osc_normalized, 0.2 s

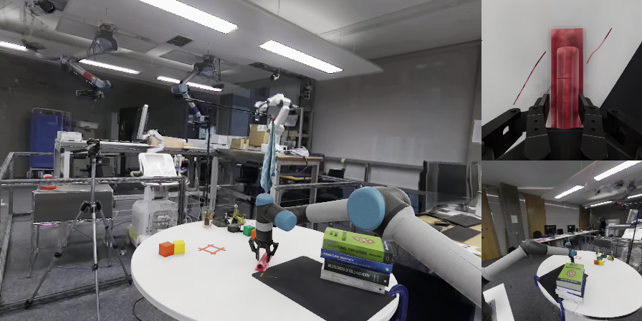R 901 -4 25, 13 -21 -97, -85 -52 0, 35. Camera 74 917 530, 74 -67 -6, -66 -75 7

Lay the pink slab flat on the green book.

[-0.001, 0.002, 0.000, 0.001, -0.005, 0.000, -0.15]
